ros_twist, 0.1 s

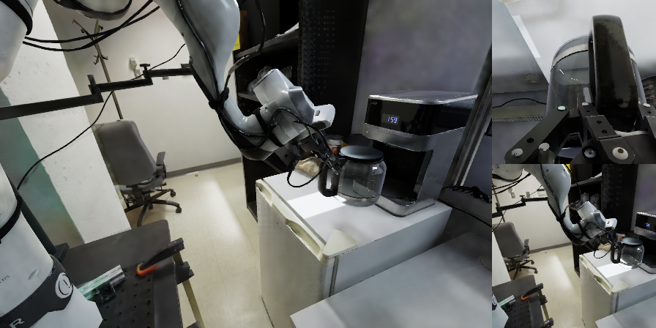R 699 119 175, 60 -13 -79, 21 98 0, 31. Camera 248 -297 462, 33 85 -42, 92 -40 -7

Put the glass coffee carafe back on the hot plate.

twist: {linear: {x: 0.000, y: 0.000, z: 0.000}, angular: {x: 0.00, y: 0.00, z: 0.00}}
gripper: {position: 0.000}
